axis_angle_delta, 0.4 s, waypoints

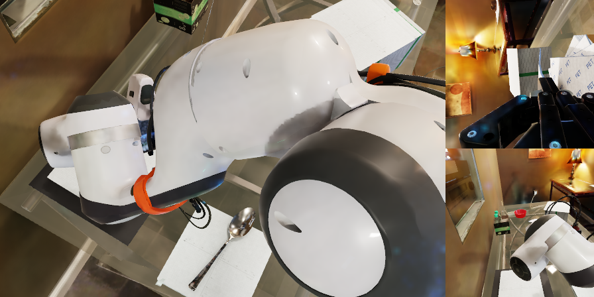R 545 122 183, 35 -90 -24, -9 23 -97, 3. Camera 151 201 801, 45 -6 -89, -3 -100 6

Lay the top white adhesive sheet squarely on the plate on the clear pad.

position: -13.0 7.3 0.6; rotation: 0.02 0.01 1.00 17.3; gripper: 0.0
